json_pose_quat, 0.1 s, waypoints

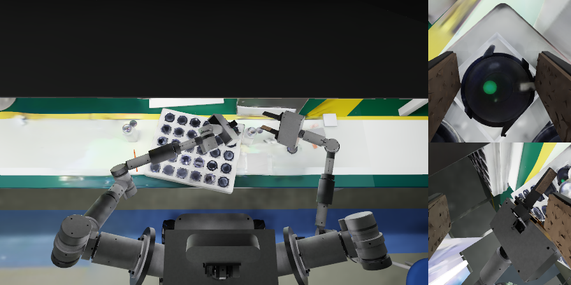R 518 -217 199, 48 82 -30, -53 0 -85, 64. L 529 -92 66, 32 -48 -81, -83 -56 0, 49. Camera 13 31 1369, 32 -2 -95, 0 -100 2
{"right": {"position": [0.518, -0.217, 0.199], "rotation": [0.591, -0.706, 0.390, -0.017], "gripper": 0.064}, "left": {"position": [0.529, -0.092, 0.066], "rotation": [0.143, 0.840, -0.448, 0.269], "gripper": 0.049}}

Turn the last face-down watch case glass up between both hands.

{"right": {"position": [0.518, -0.216, 0.199], "rotation": [0.590, -0.706, 0.391, -0.018]}, "left": {"rotation": [0.144, 0.840, -0.449, 0.267], "gripper": 0.046}}
